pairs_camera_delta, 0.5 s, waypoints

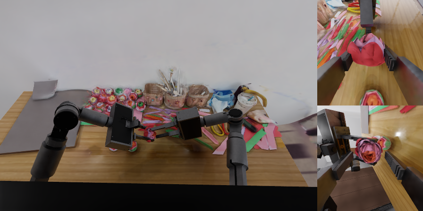R -7 110 610, -96 25 14, 26 60 76, 57. L -33 119 616, 77 35 53, 7 78 -62, 39. Base. Head 0 50. Camera 653, 1 -64 -77

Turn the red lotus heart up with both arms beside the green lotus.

R: position x=-24 y=+6 z=+3 grip=-1 | L: position x=+0 y=+0 z=+0 grip=-3 | base forward=+0 left=+0 turn_left=+0.0 | head pan=+0.0 tilt=-0.2
